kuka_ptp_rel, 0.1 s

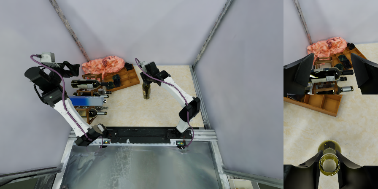R joints 38 100 101 -46 2 0, 374 -32 253, 57 41 -71, 59 -81 1, 29. L joints 41 67 95 -27 46 -1, 311 409 506, 100 -9 0, -9 -100 1, 86. Camera -140 -20 973, 47 2 -88, 1 -100 -2

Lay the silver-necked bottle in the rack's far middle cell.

R: PTP_REL {A1 -0.08, A2 0.48, A3 2.11, A4 -0.73, A5 -0.23, A6 0.00}
R: GRIP(0.0)
L: GRIP(87.0)
